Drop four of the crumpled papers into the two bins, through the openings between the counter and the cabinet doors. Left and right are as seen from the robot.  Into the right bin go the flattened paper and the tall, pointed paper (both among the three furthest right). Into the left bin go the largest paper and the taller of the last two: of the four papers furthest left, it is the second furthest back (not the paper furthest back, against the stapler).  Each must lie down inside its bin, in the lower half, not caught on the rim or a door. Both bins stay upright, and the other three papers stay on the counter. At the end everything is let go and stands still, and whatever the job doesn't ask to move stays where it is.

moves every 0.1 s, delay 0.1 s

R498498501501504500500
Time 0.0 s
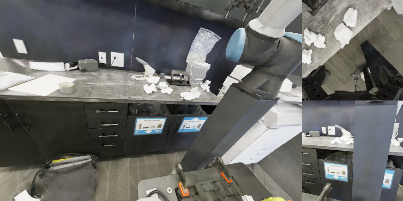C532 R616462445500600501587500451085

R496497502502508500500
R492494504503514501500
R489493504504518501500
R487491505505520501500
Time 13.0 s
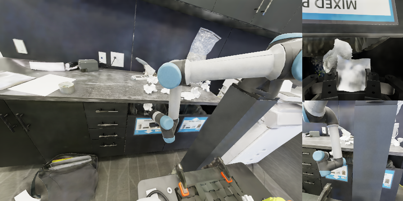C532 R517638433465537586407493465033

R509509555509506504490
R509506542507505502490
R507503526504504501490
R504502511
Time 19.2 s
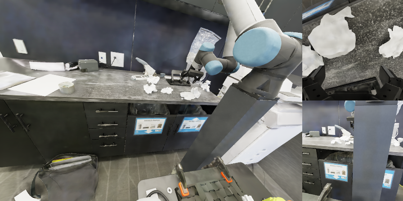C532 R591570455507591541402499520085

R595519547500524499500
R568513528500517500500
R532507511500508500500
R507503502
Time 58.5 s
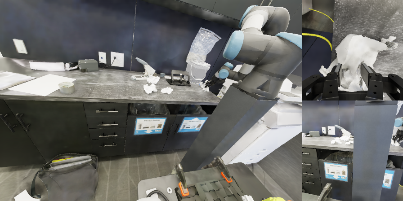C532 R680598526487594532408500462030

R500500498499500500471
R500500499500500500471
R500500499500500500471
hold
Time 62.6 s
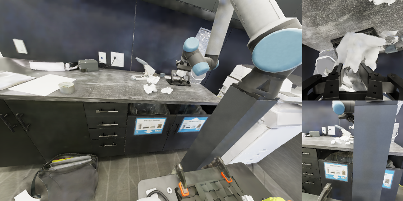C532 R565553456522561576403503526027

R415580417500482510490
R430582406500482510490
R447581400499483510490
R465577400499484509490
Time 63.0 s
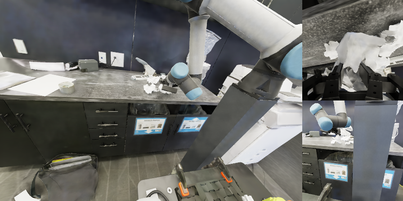C532 R540579427500562578401492506027

R481570406498485508490
R494561417498487507490
R502551432498489506490
R506538450498492504490
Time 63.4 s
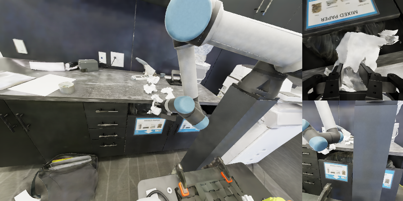C532 R533606391478563574403481487026

R506523469499495502490
R503510487
R501503497
hold
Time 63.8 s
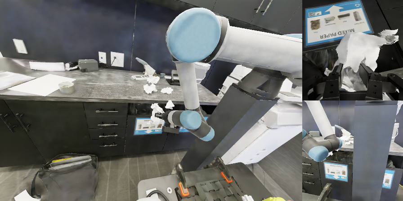C532 R535612384473563573404479483026

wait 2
R500505503499500501490
R499510507499501502490
R498513510498501503490
R497513510498501503490
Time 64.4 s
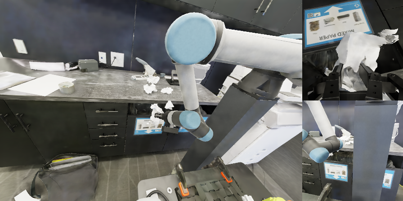C532 R534614385473564572404477484026

R497512511498501502490
R498512511499501502490
R498512511499501502490
R498513510498501503490
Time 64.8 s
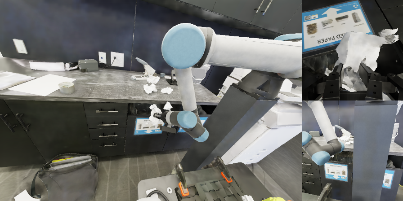C532 R533619389472564571405474485026

R498509506
R499509507
R498509508499501501490
R498512511498501502490
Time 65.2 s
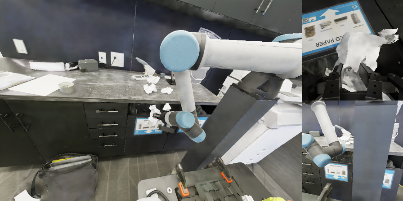C532 R533623393471565570405471487026

R497512510498501503490
R498513511498501503490
R497513510499502502490
R498513511498502502490
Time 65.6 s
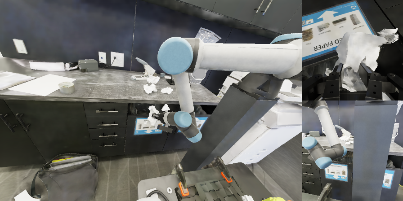C532 R532627396470566569406468489026

R497512510498501502490
R498513511498501503490
R498513511
R498513511499501502490
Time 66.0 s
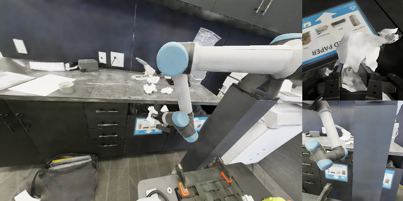C532 R531631400469566568407465491026

R498512511498501502490
R497510512499501503490
R497509513500501504490
R497508514501502504490
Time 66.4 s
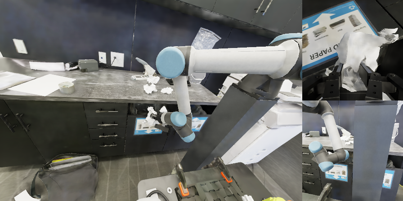C532 R529636404467566568408462493026

R498507512501502503490
R498504513503502503490
R497501515504501504490
R497500517505502504490
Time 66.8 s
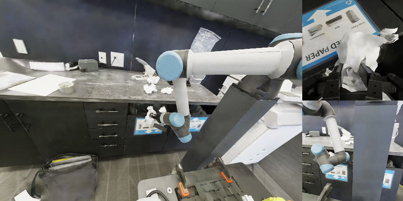C532 R528637408466563570409458494026

R497499517505502504490
R497499516505502504490
R497499516505502504490
R497500516505502504490
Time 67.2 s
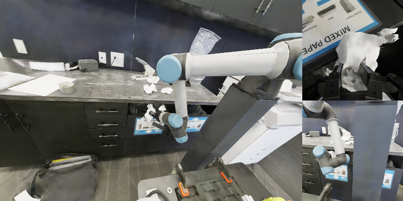C532 R527637415464556575412453493026

R498500517505502504490
R498500517505502504490
R498499517505502504490
R497499516505502504490
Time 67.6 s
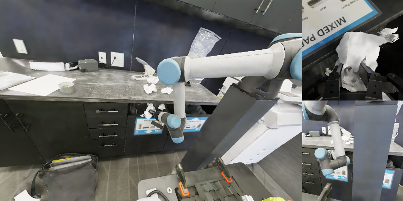C532 R526637420463550579414450492026

R497499516505502504490
R497501516505501501490
R498502517506501499490
R498503517506501497490
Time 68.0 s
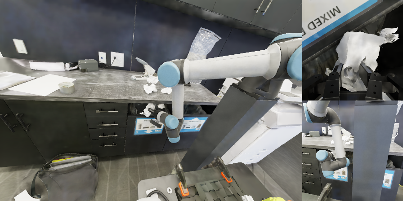C532 R524637426463543582416447490026

R498502516506501497490
R498503516505501496490
R498503516505501495490
R498503516505501495490
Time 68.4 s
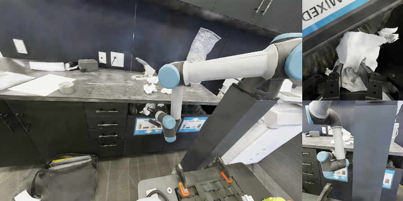C532 R523637432466539586413452487026

R498503516505501495490
R498504516505501496490
R498504516505501496490
R498503514505500496490
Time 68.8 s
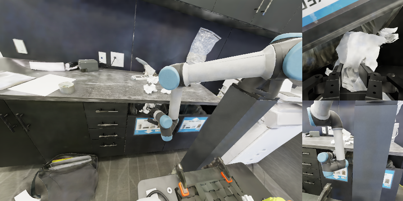C532 R522638438469535588411457485026

R499503513505500496490
R499503511504501496490
R499502510504501496490
R499502509503501496490
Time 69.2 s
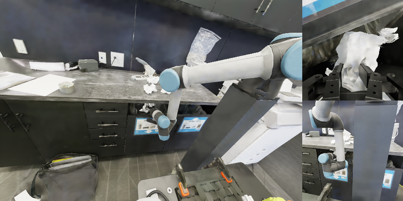C532 R521639442471531591409463483026

R499502509504500497490
R499502508503501497490
R500502507503501497490
R500501506503501497490
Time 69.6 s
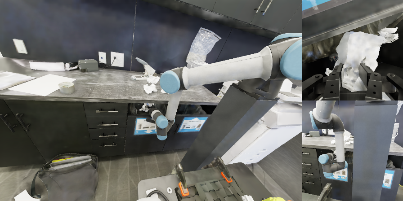C532 R520640446473528592407468482026

R500501505503500498490
R500501505
R500501505
R500501504
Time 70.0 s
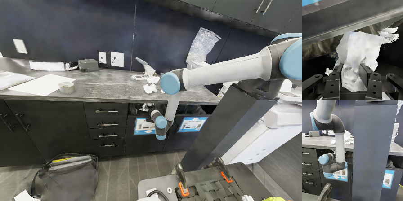C532 R520640447473526593407470482026

R499501503500500500540
R500501503499500500540
R500501502499500500540
R500500501500500500540
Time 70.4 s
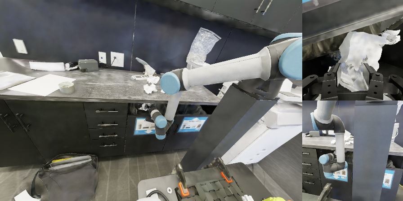C532 R520640448473526593407469482043

R499499500500500500536
R500499499500500500522
R501496496500500500510
R501493493
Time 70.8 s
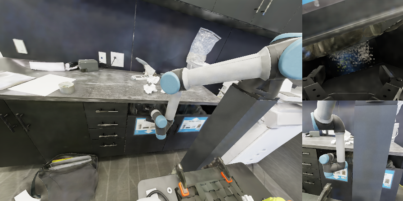C532 R521640448473526593407469482085

R500494494
R499496498
R498497500
R498497500
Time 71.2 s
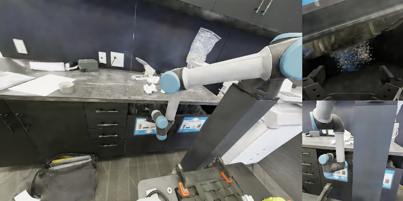C532 R521639446473526593406470482085

R498498501
R498498501
R498498501
hold
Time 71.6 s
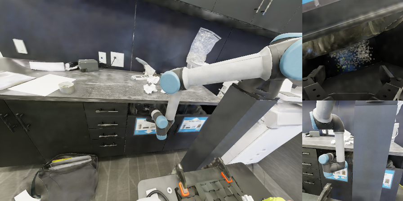C532 R521639446473526593407470482085

hold
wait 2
R493500474500492497500
R483498418501475490500
R480493368503460485500
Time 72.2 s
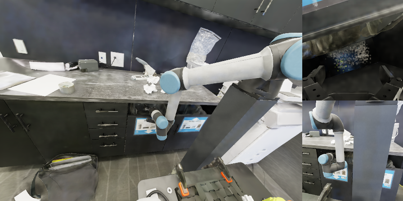C532 R519638440468527591407472476085

R488491378504463486500
R497494435503481493500
R500498483501495498500
hold
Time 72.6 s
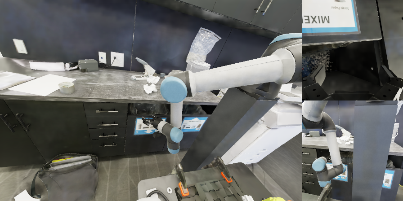C532 R516636405441530575419486443085

hold
hold
hold
hold
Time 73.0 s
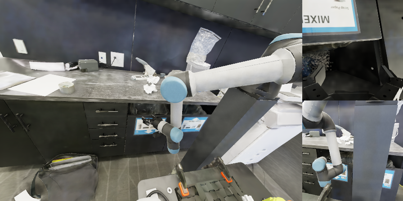C532 R516636405441530575419486443085

hold
hold
hold
hold
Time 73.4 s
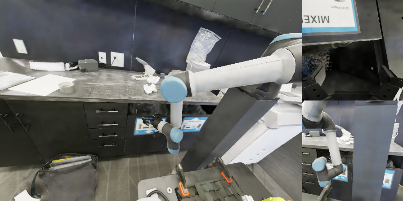C532 R516636405441530575419486443085

hold
hold
hold
hold
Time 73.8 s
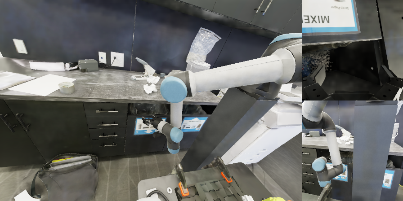C532 R516636405441530575419486442085

hold
